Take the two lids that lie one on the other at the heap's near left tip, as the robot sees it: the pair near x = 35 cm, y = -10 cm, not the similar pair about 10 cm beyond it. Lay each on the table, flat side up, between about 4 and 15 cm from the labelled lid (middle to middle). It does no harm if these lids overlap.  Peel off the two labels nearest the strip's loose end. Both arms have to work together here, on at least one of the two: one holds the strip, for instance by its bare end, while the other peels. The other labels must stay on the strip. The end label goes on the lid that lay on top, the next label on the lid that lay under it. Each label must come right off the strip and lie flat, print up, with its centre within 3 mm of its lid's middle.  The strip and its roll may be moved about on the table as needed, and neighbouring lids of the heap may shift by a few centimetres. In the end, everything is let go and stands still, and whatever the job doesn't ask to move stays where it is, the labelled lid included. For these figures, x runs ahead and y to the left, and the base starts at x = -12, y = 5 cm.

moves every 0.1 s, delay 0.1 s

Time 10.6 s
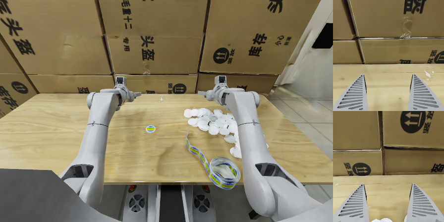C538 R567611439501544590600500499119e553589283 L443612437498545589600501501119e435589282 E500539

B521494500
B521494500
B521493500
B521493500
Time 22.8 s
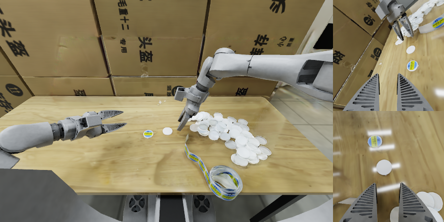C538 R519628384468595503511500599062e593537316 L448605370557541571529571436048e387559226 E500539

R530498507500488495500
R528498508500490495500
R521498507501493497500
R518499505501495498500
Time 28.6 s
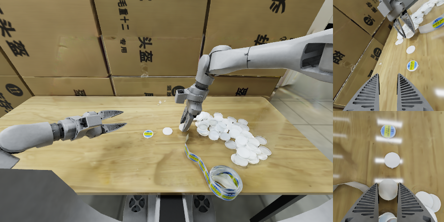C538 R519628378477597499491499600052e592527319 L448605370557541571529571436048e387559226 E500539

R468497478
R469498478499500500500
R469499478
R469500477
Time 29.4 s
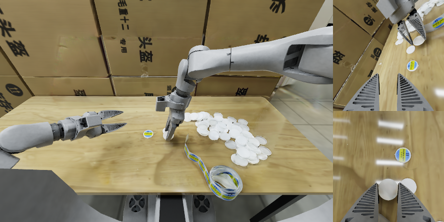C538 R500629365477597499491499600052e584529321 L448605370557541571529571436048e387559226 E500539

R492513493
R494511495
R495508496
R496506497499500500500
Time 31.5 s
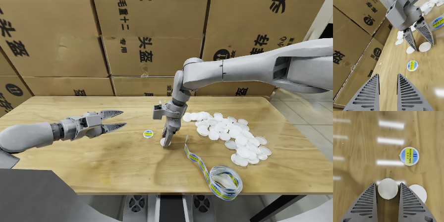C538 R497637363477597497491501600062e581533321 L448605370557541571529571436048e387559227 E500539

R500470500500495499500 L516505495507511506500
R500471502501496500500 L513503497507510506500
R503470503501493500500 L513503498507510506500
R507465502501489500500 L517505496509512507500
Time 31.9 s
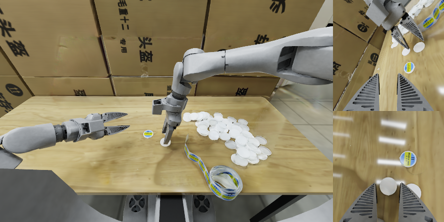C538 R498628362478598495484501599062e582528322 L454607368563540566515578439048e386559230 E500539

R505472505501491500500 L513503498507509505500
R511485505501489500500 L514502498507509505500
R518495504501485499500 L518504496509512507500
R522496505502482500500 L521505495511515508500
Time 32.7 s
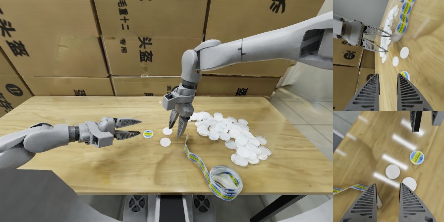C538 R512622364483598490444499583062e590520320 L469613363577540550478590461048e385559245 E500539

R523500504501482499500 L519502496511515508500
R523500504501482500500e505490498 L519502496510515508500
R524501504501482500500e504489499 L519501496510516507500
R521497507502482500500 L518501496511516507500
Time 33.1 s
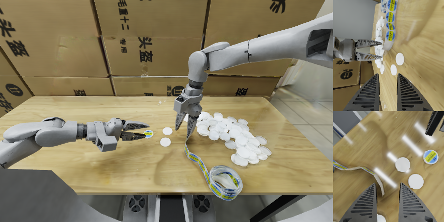C538 R522623365488598488425499566062e593518319 L477617360582543538461590480048e386560254 E500539

R521498506501482499500 L518500496511515507500
R514500502500489499500 L519501495511515507500
R505501499500496500500e498489501 L519502495511516507500e500490527
R500501498e497486501 L519501495510516507500e499485528
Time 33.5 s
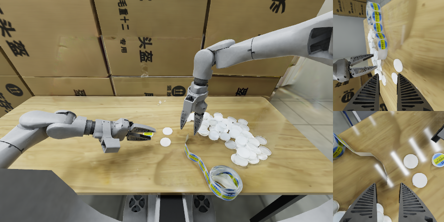C538 R529624366491599487415500553062e593517319 L485620356584547525451587502048e388560263 E500539

R496494503 L514500498511515508500
R497496502 L516499497511515507500
R498498500 L519500494510516506500e502485526
Re497489501 L519500494510516507500e500480528
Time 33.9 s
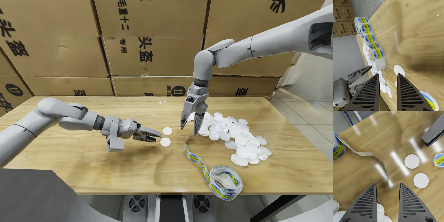C538 R528623367491599487415499553062e592514319 L492623352584554513445580525048e389557273 E500539

Re496487502 L512498502512515508500
R499498503 L514498500512516507500
L517499495510516506500
L517499495510516506500e505480527
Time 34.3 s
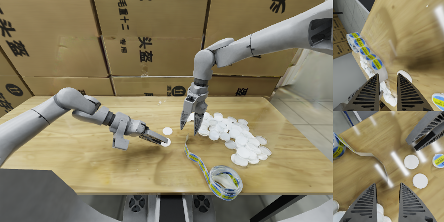C538 R527623367490599487415499553062e591511320 L497625351579562504445568548048e391551284 E500539

L517500495510516506500e505477528
Re496489501 L512496505512515507500
Re496488501 L514496502511516507500
R499497502 L517498497510517506500
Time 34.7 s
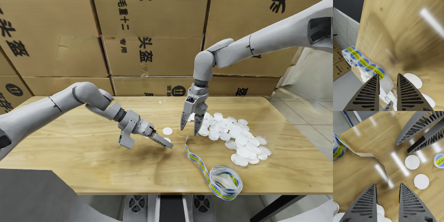C538 R527623367490599487415499553062e591510320 L503627348572570495451555568048e394546293 E500539

L517499496510517506500
L511496499506510503500e507483517
L511496500505509503500e507482516
L508498504507509504500
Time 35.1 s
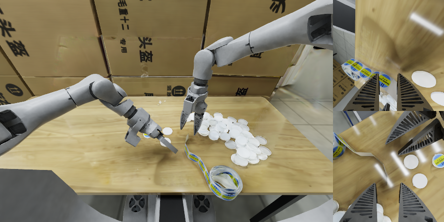C538 R528623367491599487415499553062e590508320 L507629345565575488461546580048e398542301 E500539

Re496492501 L510497502507510504500
Re496491501 L508497499504506501500
R500498502 L507497499503505501500
L506500498503506502500e505487510
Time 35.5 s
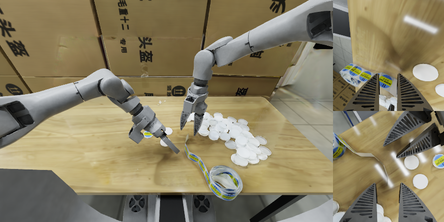C538 R527623367490599487415499553062e590507320 L509629346561579487467539586048e401538306 E500539

L507500498504507502500e507485512
L507495504505506502500
L507497503505506502500
L506499499503505502500
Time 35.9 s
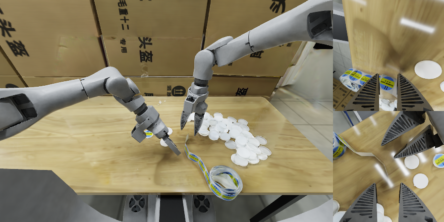C538 R528623367491599487415499553062e589507320 L512630345556581486473534590048e404535309 E500539

L503499498
Re497495501
Re497495501
R499499501
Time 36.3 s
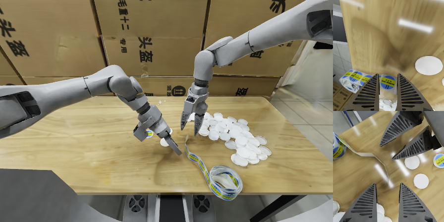C538 R528623367491599487415499553062e589506320 L513629345556582486475533591048e405534310 E500539

hold
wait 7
R499507501500498500495 L504503500500499500500
R498515502500495500495 L508505500500498500500
R498521501500493500490 L511506500
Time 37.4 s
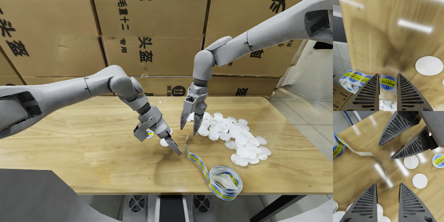C538 R527625368491599487414498550057e588507321 L514630345555582487474532591048e406535310 E500539

R497521500500494500490 L511506499499498499500
R497514499499496500490 L508504499
R498507499499498500490 L508505499499498500500e504496504
R498502499500499500490 L509505500499497500500e505495506
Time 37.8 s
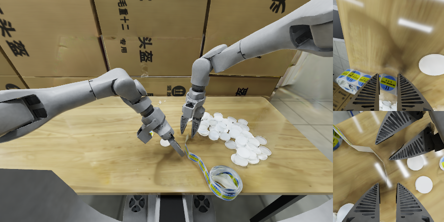C538 R527631368491599486411498546040e585511322 L517633343555582486473534590048e408537311 E500539

R499500499500499500490 L508500505
R499500500500499500490 L507499505
R499500501501500500490 L508500503
R499500500500500500490 L508499503
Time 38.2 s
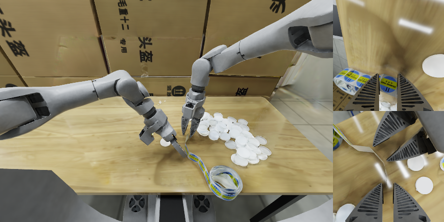C538 R527631368491599486411499545024e585512322 L519634345555582487471533590048e409536313 E500539

R499500501500500500490 L507499503
R500500501500500500490 L507499503e505492506
R499500498500500500495 L506499503e505491506
L505496507
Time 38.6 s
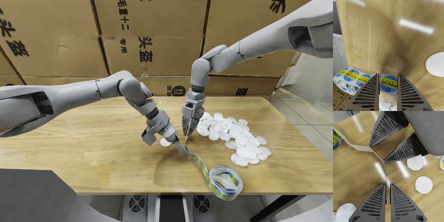C538 R526631367491599486411499545009e585512322 L521634345555582487471533590048e411535314 E500539

L503497504
R501500502 L502499501
R501500502 L502499501
L502499501
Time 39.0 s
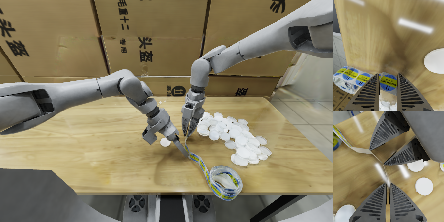C538 R526631368491599486411498545009e585512322 L521633345556582488471533590048e411534314 E500539

hold
hold
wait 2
L500500500500500500495
L500500500500500500495
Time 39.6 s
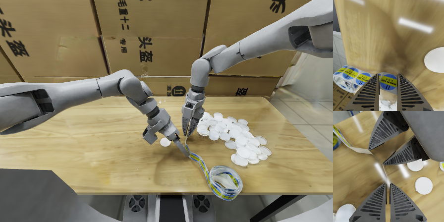C538 R526631368491599487411498545009e585511322 L522633346556582488471533590045e411534314 E500539

L500500500500500500495
L500500500500500500495
L500500500500500500495
L500500500500500500495
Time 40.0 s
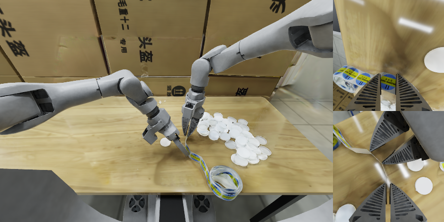C538 R526631368491599487411498545009e585511322 L522633346556582488471533590039e411534314 E500539

L500500500500500500495
L500500500500500500495
L500500500500500500508
hold
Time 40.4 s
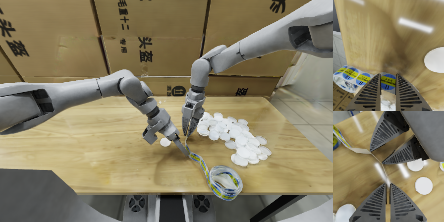C538 R526631368491599487411498545009e585511322 L522633346556582488471533590039e411534314 E500539

hold
hold
R501500499500500500495
R502500499500500500495
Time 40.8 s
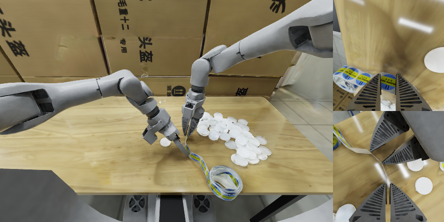C538 R526631368491599487411498545004e585511322 L522633346556582488471533590039e411534314 E500539

R503500499
R502500499
L497500499
L494500499e496492500
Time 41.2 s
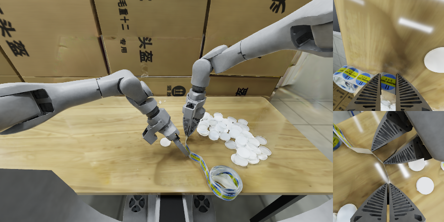C538 R527631367491599487411498545002e586511322 L521633346556582488471533590039e411533314 E500539

L490499498e493490498
L489495501
L493496500
L494497498
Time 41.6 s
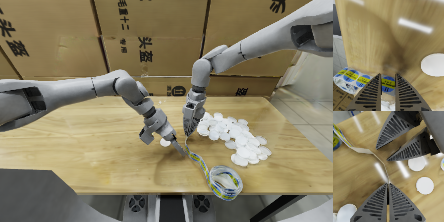C538 R527631367491599487411498545002e586511322 L518633345556582488471533590036e409531313 E500539

L500500500
L500500500
hold
hold
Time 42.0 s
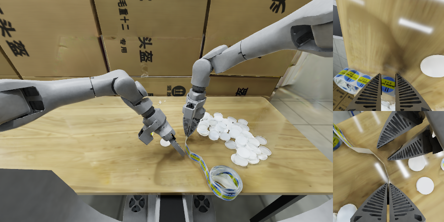C538 R527631367491599487411498545002e586511322 L517633345556582488471533590036e408531313 E500539

hold
hold
hold
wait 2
L500499500500501500511
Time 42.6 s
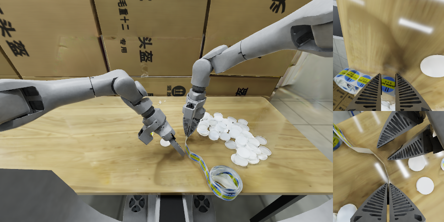C538 R527631367491599487411498545002e586511322 L517633345556582488471533590036e408531313 E500539

L500497501500503500511
L500497502500502500507
L500498502
hold
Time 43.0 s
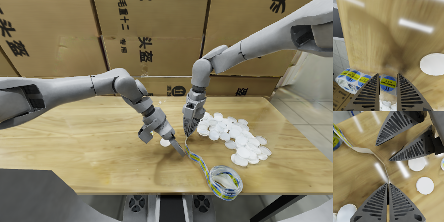C538 R527631367491599487411498545002e586511322 L517632345556582486473533590046e409530314 E500539

hold
L505502500500497500500
L508503500500495499500
L508505496499496499500
L506505496
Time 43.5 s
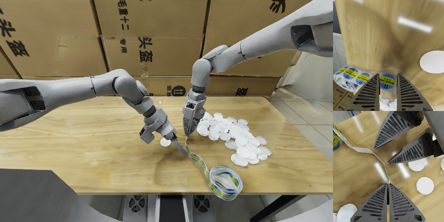C538 R527631367491599487411498545002e586511322 L519633346557582490469533589046e409532313 E500539

L506502499
L505501500
L504501500
L505500501e506495505
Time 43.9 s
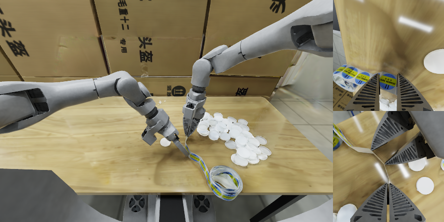C538 R527631367491599487411498545002e586511322 L521633346557581490469533589046e410532314 E500539

L505500501e506494505
L504498503
L503498504
L502498503
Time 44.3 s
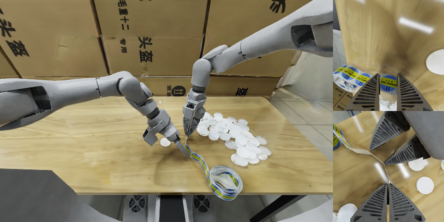C538 R528631368492599487411498545002e586511322 L522634345556582489469534589046e411532315 E500539

L502498503
L502498502
L502498502
L502498502
L502498502
L501498502
L501499502
L501499502
L502499502
L501499501
L501499501
L501499501
L501499501
L501499501
L501499501
L503498502500492500500
L504498502500485500500
R498500498 L501501497500491501500
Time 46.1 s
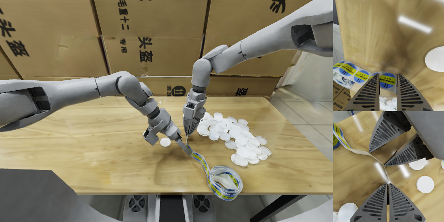C538 R528631368492599487411499545002e586511322 L524632348558581497459533585047e410533314 E500539

R498500498 L498505492
R498500499 L498504493
L498504494
L498504494
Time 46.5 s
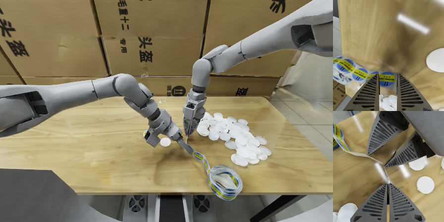C538 R528631368492599487411499545002e586511322 L524632348558582498457532585047e409534312 E500539

L498504494
L499502496
L499501497
hold
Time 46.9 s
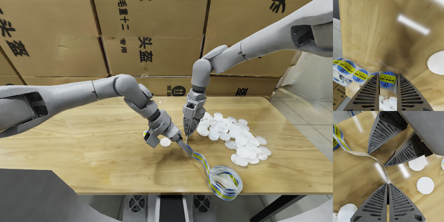C538 R528631367492599487411498545002e586511322 L523633347557582497458533584047e409535312 E500539

hold
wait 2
L500500499499496500500
L500501498499493500500
L499502498500492500500
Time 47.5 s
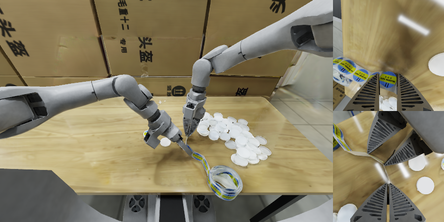C538 R528631367491599487411498545002e586511322 L523633346557582499454533582047e408536311 E500539

L499502498500492500500
L500501500500495499500
hold
L501500502
